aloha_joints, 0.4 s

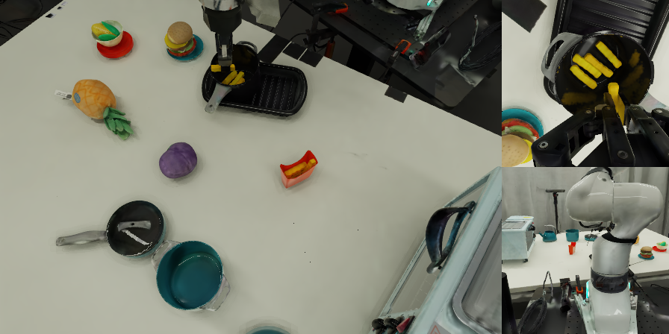R joints -5 23 -5 -123 3 149 26, 568 -108 104, 3 -2 -100, 62 78 0, 10. Camera 890 335 665, -30 -34 -89, -74 68 -1
[-0.094, 0.400, -0.089, -2.150, 0.047, 2.592, 0.457, 0.12]

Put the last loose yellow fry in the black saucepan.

[-0.101, 0.429, -0.080, -2.201, 0.073, 2.639, 0.461, 0.00]
